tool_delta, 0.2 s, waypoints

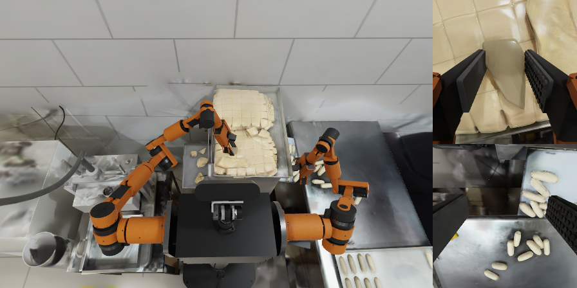R 416 1139 467, -2 100 4, -3 -4 100, 72. L 88 1030 557, 37 93 -8, -24 1 -97, 38. Camera 1492, 1 87 50, 100 -1 0

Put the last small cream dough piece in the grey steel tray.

R498499500500500500500 L508500481500501501497
